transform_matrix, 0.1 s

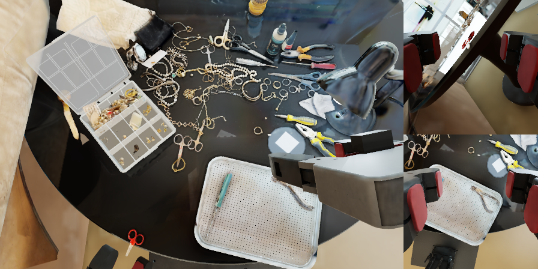R 363 -127 246, 30 6 -95, 17 -98 -1, 106. L 169 254 5, 90 -42 -8, -30 -49 -82, 106. Camera 253 93 753, 30 -3 -95, -2 -100 3
right matrix: 0.939 0.174 0.298 0.363 0.163 -0.985 0.060 -0.127 0.304 -0.008 -0.953 0.246; gripper: 0.106
left matrix: -0.308 -0.296 0.904 0.169 -0.765 -0.489 -0.420 0.254 0.566 -0.821 -0.076 0.005; gripper: 0.106

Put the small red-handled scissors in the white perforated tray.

left matrix: -0.400 -0.131 0.907 0.169 -0.904 -0.108 -0.414 0.255 0.152 -0.985 -0.076 0.005
